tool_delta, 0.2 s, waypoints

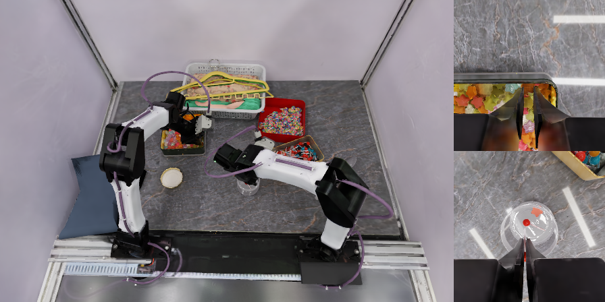R 38 891 418, 19 83 52, 86 11 -49, 1. L -145 934 585, 64 77 3, -1 5 -100, 10. Camera 989, -4 87 50, 100 4 0

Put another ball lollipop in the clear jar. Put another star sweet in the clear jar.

R492503521494504497499 L500500500500500500495
